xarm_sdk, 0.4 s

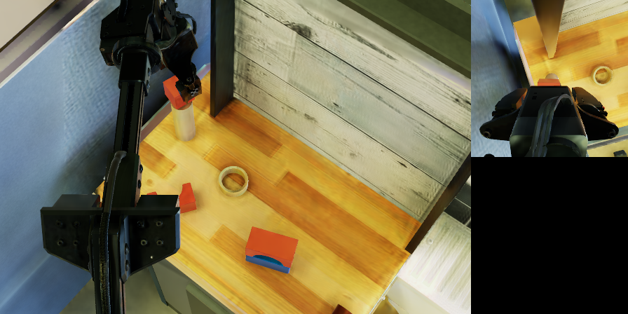R 389 285 140, 16 -5 -99, -27 -96 0, 51. Camera 75 -68 843, 35 28 -89, 64 -77 0
arm.set_servo_cartesian([389.3, 284.8, 139.7, 179.8, -9.8, -15.4])
arm.set_gripper_position(840)

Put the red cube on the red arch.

arm.set_servo_cartesian([389.6, 285.3, 115.8, 180.1, -9.8, -15.5])
arm.set_gripper_position(849)
